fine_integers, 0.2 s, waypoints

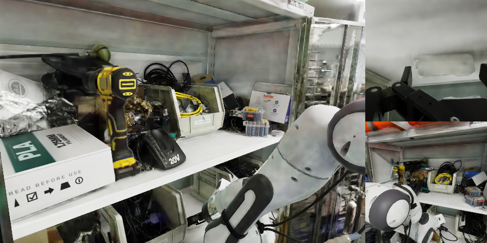R 811 47 22, 73 4 -68, -5 100 0, 88. Camera 165 446 536, 87 -45 -20, -46 -89 2
81124,4675,2212,-610,23189,244,8768

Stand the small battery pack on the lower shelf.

77540,4283,5212,-620,23369,277,8762
